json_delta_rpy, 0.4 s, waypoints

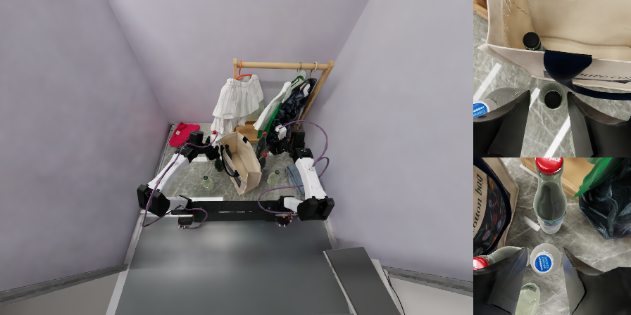R 325 -235 247, 69 48 -54, 58 -82 2, 49. L 301 113 226, 45 -68 -58, -84 -55 0, 50. Camera -171 11 957, 51 -2 -86, -1 -100 2

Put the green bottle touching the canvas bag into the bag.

{"right": {"position": {"x": -2.8, "y": 6.5, "z": -1.5}, "rotation": {"roll": 1.5, "pitch": 0.5, "yaw": 2.0}}, "left": {"position": {"x": -1.0, "y": -3.1, "z": 0.1}, "rotation": {"roll": -0.4, "pitch": 0.1, "yaw": -1.3}, "grip": 0.61}}
